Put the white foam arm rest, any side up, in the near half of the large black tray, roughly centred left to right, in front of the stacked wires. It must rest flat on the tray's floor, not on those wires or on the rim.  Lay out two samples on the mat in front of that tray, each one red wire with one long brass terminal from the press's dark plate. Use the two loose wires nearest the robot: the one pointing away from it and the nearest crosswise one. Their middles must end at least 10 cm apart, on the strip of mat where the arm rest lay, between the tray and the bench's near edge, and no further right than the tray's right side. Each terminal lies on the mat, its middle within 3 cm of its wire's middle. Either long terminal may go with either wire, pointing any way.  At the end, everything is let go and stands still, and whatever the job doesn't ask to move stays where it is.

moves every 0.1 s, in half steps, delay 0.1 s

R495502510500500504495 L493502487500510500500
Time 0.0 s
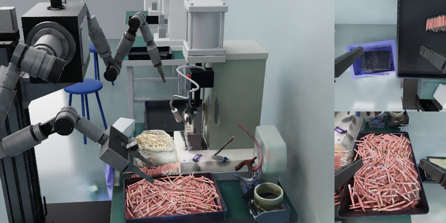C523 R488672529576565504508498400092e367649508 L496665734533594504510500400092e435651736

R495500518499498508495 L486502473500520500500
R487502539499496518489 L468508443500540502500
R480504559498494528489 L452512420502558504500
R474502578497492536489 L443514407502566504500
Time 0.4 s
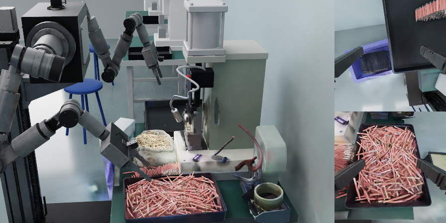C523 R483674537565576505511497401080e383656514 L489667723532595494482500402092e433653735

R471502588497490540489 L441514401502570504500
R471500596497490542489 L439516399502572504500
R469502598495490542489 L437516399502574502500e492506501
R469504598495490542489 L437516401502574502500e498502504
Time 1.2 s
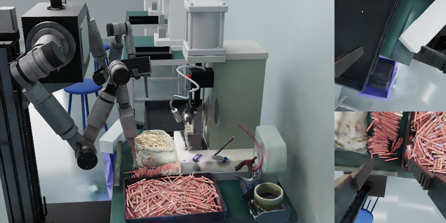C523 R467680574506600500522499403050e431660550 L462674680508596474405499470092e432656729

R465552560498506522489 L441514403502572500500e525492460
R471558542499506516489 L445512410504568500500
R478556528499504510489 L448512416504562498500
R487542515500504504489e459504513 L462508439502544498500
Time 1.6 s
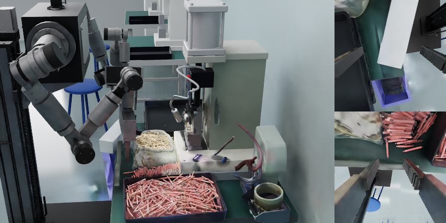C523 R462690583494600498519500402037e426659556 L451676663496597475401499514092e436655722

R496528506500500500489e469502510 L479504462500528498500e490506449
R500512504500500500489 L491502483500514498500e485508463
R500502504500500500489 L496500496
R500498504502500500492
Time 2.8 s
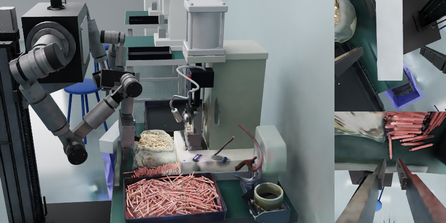C523 R460696584493600498518499402017e420660557 L447678655492597476405500532092e434655714

R514540503500492500500 L501558488e456524503
R508556501 L501580484e438530503
R500546500 L497578490
R498526500 L498566498
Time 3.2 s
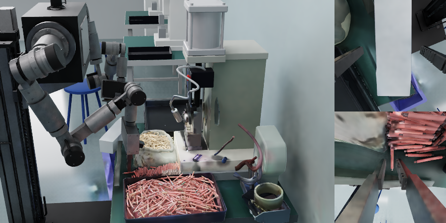C523 R463704585493600498522500403017e418661556 L447690653492597476405500532092e426659716

R498516500 L500552500e454516495
R498510498 L498540500e449518480
R500504500500498500495 L496520498500498502495
R500500500500498500495 L498506500500500502495
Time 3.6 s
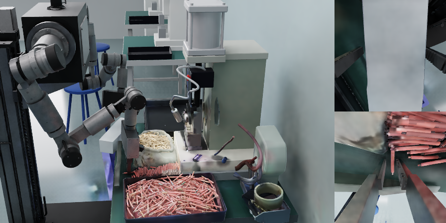C523 R463707585493600498523500403016e416661555 L447701653492597476405500532091e418662717

R500500500500500500492 L500500500500500500489
R500502500500500500492 L500500500500500500489
R500502500500500500494 L500500500500500500489
R498500506502498500495 L500500500500500500489
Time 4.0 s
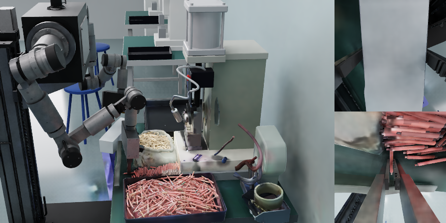C523 R463707584494600497522498402005e417662555 L447701653492597476405500532079e417663717

R498496504 L500500500500500500489
R495494510 L500500500500500500489
R498498504 L500500500500500500489
L500500500500500500489
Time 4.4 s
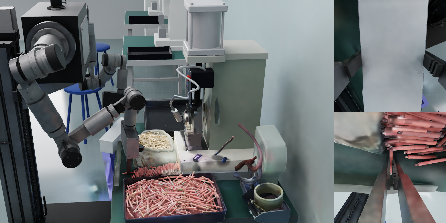C523 R463707584494600497522499403003e416662555 L447701653492597476405500532068e417663717

R500500500500500500505 L500500500500500500495
L500500498500500500495
R500498496500490500500 L500494500500500500495
R498494494500480500500 L500490500500500500505
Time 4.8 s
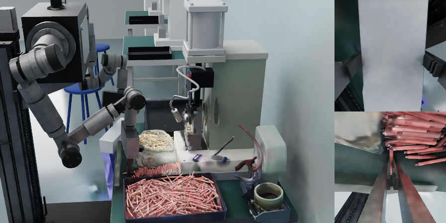C523 R463707584494600498524499403003e417662554 L447701653492597476405500532068e417663716

R497496490500464500500 L500478498e489502465
R495498486500450500500 L500468500e485502455
R497498486500452500500 L500460500
R497500488500456500500 L502452500
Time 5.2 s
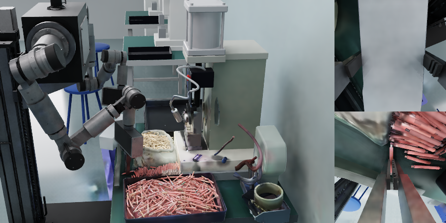C523 R462706582494600496555500417003e419663550 L447695653491597477405499532068e417662709

R499494492500474500500 L504446500
R500490496500490500500 L506444500e516486449
R500464498 L506452500e512486451
R500438500 L506462500
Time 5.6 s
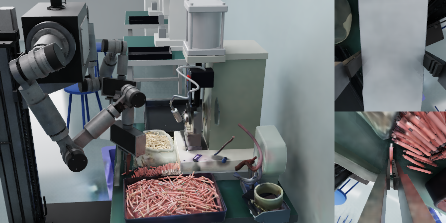C523 R462704581495600495566500425004e422663547 L448685653491597477405499532068e420660702

R502444500 L504476500
R502454502 L502484498
R502478500 L500494500
R502494500
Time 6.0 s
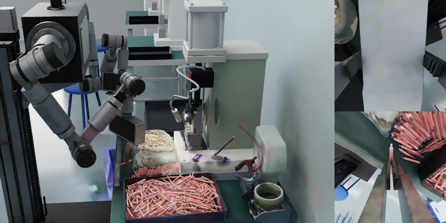C523 R462693581495600495566500425004e428661550 L449680653492597477405499532068e422659698

hold
hold
R499492516502496498500 L509498513500496500500
R497482534502492496500 L516500527500492500500
R497466572507484492500 L536500557500486500500
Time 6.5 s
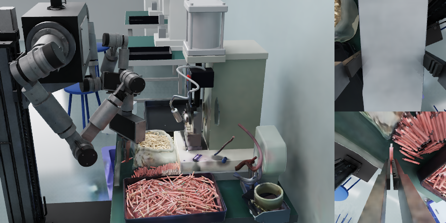C523 R462691583496600496567500426004e429660552 L450680655492597476404499530068e423659699

R494454604511476489500 L556500584500480500500
R491466622511476491500 L576500588500478500500
R490480636508476495500 L592500585500474500500e547486568
R489490640504478496500 L607500570500474500500e557476566
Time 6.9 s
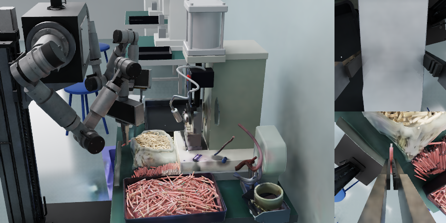C523 R460684609502600503580500440004e430654567 L466680674496597475401499512068e429657709

R489496640502478496500 L616500559502478498500
R490516628502474498500 L615502547502478498500
R493534618502472500500 L611504538500480500500
R498558582502468500500 L578520526500486500500
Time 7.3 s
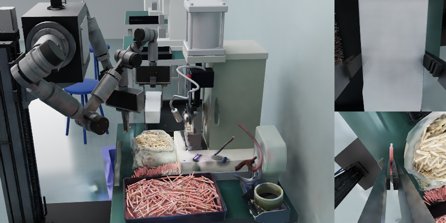C523 R459688636503600504589500455004e429648579 L490681684501597475400500496068e439652718

R502580548502466500500 L547536518500492500500
R502572522500478500500 L519542507
R503552510500490500500 L504542502
R500538504e509506489 L498534500
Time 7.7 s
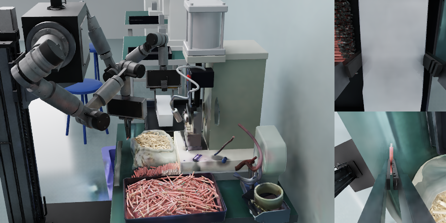C523 R459701643502600506596500471004e429647580 L496687686502597475400500493068e441651721

R500530502e509506489 L500524502
R502516502500500500514 L500514500500500500520
R500504500500500500511 L500504500500500500520
L500500500500500500512
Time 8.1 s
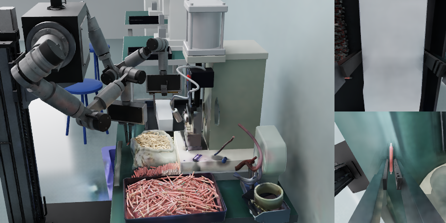C523 R459706644502600506596500473012e430647579 L496692686501597475400499493081e438652722

hold
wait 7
R500484498 L500486502
R500466498 L500474502
R497434482 L500448502
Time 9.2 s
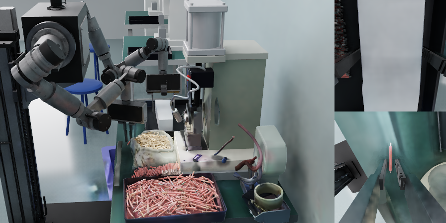C523 R459703643502600506596499473015e431647579 L496690687501597476400499493087e440651721

R493406465 L502426500500498500500
R495418437498492500500 L509442489500484498495
R498436414498484500500 L512462479500474498495
R504464388496476500500 L519474465498460500489
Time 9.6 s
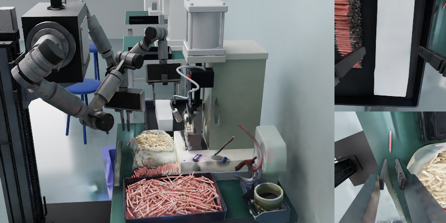C523 R457687634502600506597500477015e434647576 L497678685504597475401500485085e444648717

R509488374494468502500 L526482454498446500489
R514500367492466501500e543528407 L528484446498440498489
R514502365492466499500 L528484444498438498489
R520508369492466499500 L528484446498440500489
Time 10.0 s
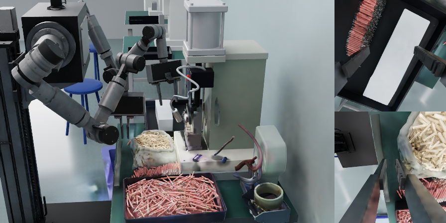C523 R459684607500600501600500501015e441653560 L502674676514597478416500446070e444647705

R524512369490466499500 L530482444498438498489
R530518370488468497500 L530482442500438498489
R534522370488468497500 L528482444500438498489
R530528394490476497500 L526482450498444498489
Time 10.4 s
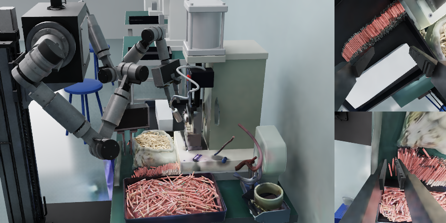C523 R464686580502600494596500527015e446656538 L509671664523596486451499413055e443643690

R522534417492482497500e503494402 L524484454498450498489e509474467
R512538453496490498500e495496429 L517490467500466498489e515482489
R506538476 L511492481502480498489
R501520492 L505498492500490500489
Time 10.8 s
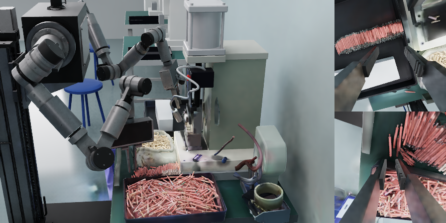C523 R469693565504599490593500537015e447655520 L513669656527596494481499402040e444639683

R498506498 L500498498500498500491
L500500500500500500495
hold
hold
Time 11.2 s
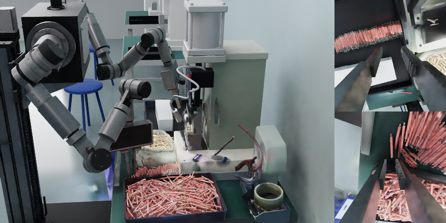C523 R468695565504599490593500538015e445656519 L513668655527596495484499401030e445638682

hold
R500518498494500500500
R500538498488498497500
R500544496492498497500
R500544494
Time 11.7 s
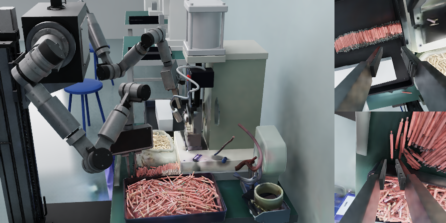C523 R469700564505599486592500539015e444656519 L513668655527596495484499401030e445638682

R500526496
R500506498
hold
hold
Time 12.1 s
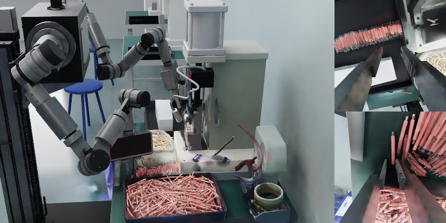C523 R468705564505599485592501538015e442657517 L513668655527596495484499401030e445638682

R502504498
R502510498
R502510498
R500508498
R500504498500500500495
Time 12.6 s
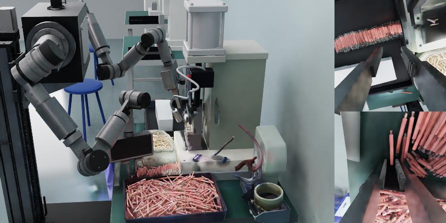C523 R469706564506599485592500539015e442657517 L513668655527596495484499401030e445638682

R500502500500500500495
R500500500500500500493
R500500500500500500494
R500500500500500500495
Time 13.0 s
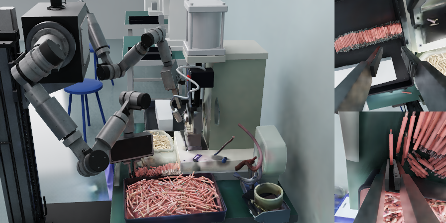C523 R469706564506599485592500539005e441657517 L513668655527596495484499401030e445638682

hold
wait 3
R500488502500500500505
R498474504
R495454510
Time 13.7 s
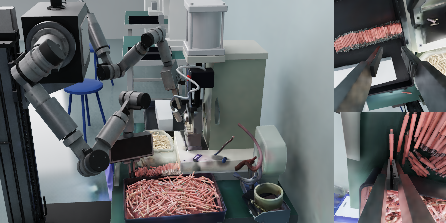C523 R469705563506599485592501539003e442657517 L513668655527596495484499401030e445638682

R493438514
R493448512
R495462510
R498482504
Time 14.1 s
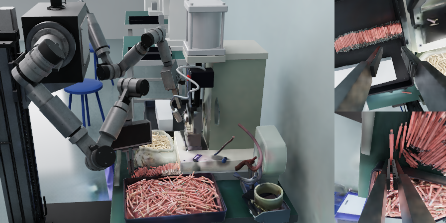C523 R468695565506599485592501539003e446655522 L513668655527596495484499401030e445638682

hold
hold
hold
R497492514504506502500
R492484527508512503500
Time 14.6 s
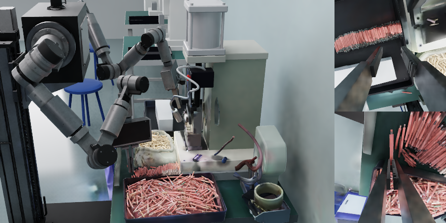C523 R467693566506599485593500538003e447655525 L513668655527596495484499401030e445638682

R482470559518524505500
R473458588525534508500
R474464610526526506500
R479476621524516504500e496496574
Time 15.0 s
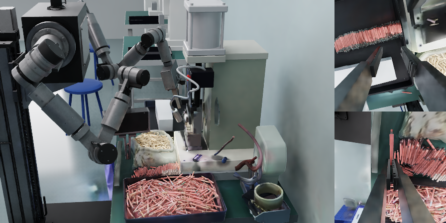C523 R463686581500600499598500520003e446656536 L513668655527596495484499401030e445638682

R485488625518508503500e499490570
R488496629514500501500
R489498625514498501500
R489498625514500503500
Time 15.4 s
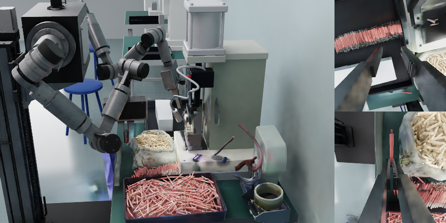C523 R460684607498599512599500514003e445654552 L513668655527596495484499401030e445638682

R490498630514500503500
R488498629514498501500
R491508626512500501500
R493518626510500501500
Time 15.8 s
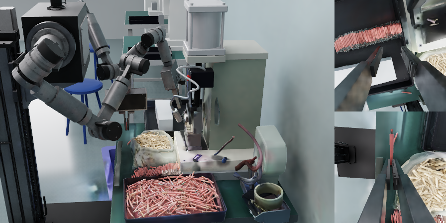C523 R458685638496597523599501514003e442649568 L513668655527596495484499401030e445638682

R497538616508500501500
R498556612
R499560594
R502556578
